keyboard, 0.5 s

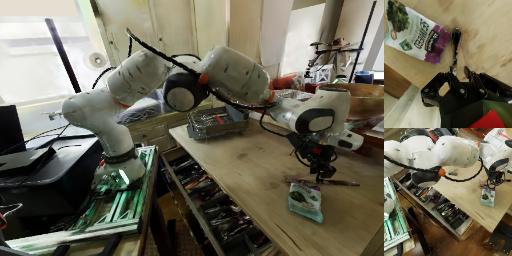R 448 471 441, 8 100 -2, 19 1 98, 38. Camera 500, -5 43 90, 99 11 0

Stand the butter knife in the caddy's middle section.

> f12 x1
